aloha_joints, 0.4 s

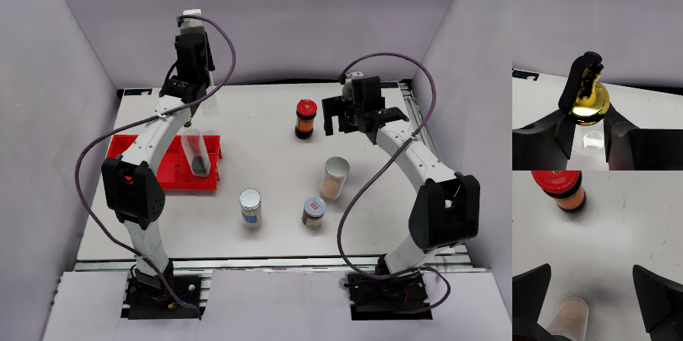R joints 12 90 76 -27 -1 0, 426 -209 195, 73 17 -66, 22 -97 0, 86. L joints -19 108 107 -9 -28 -5, 559 197 349, 97 16 -17, 16 -99 1, 28. Camera -199 17 952, 53 3 -85, -1 -100 -4
[-0.327, 1.883, 1.861, -0.163, -0.481, -0.093, 0.33, 0.208, 1.575, 1.332, -0.468, -0.015, 0.004, 1.00]

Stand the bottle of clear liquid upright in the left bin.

[-0.069, 1.585, 1.600, -0.228, -0.287, -0.039, 0.00, 0.208, 1.575, 1.332, -0.468, -0.015, 0.004, 1.00]
